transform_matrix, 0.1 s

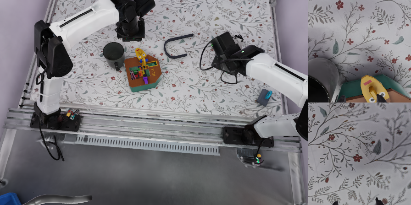R 283 -280 105, 50 -16 -85, -35 -94 -3, 39. L 346 99 136, 22 -1 -98, 8 -100 3, 32. Camera -154 -21 854, 31 2 -95, 8 -100 1
right matrix: 0.790 -0.353 0.502 0.283 -0.313 -0.935 -0.164 -0.280 0.527 -0.027 -0.849 0.105; gripper: 0.039
left matrix: 0.973 0.080 0.218 0.346 0.084 -0.996 -0.007 0.099 0.217 0.025 -0.976 0.136; gripper: 0.032

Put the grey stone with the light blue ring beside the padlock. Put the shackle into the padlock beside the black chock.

right matrix: 0.775 -0.375 0.509 0.263 -0.312 -0.927 -0.209 -0.323 0.550 0.003 -0.835 0.113; gripper: 0.040
left matrix: 0.945 0.013 0.326 0.368 0.020 -1.000 -0.017 0.065 0.326 0.023 -0.945 0.131
